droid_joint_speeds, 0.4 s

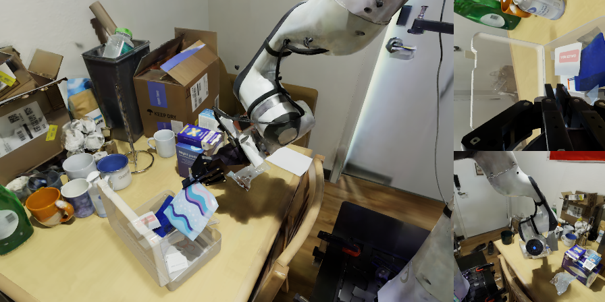R joints -16 13 2 -141 107 131 103, 555 4 170, 65 58 -49, -18 -51 -84, 11. Camera 214 420 673, 39 -70 -60, -88 -48 0

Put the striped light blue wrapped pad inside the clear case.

[0.28, 0.29, -0.09, 0.19, 0.24, 0.02, -0.14, 1.00]
